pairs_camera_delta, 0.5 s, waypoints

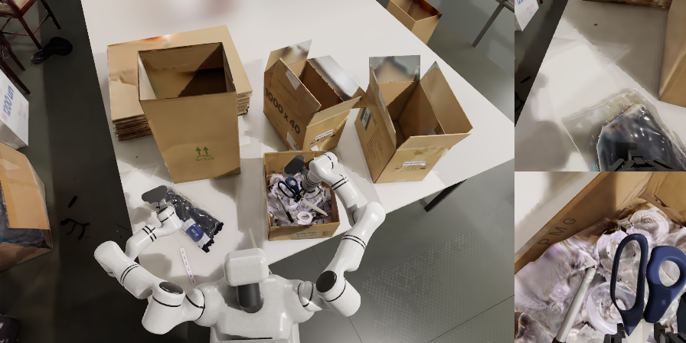R 180 108 1304, -13 42 90, 66 -64 40, 37. L -406 143 1378, -30 -5 95, 88 -41 26, 0. Camera 1297, 0 -52 -85

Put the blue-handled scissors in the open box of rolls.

R: position x=+1 y=+2 z=+5 rotation rx=-0.2 ry=+0.2 rz=+0.4 grip=+15 | L: position x=+8 y=+10 z=+2 rotation rx=-1.4 ry=+1.0 rz=-0.6
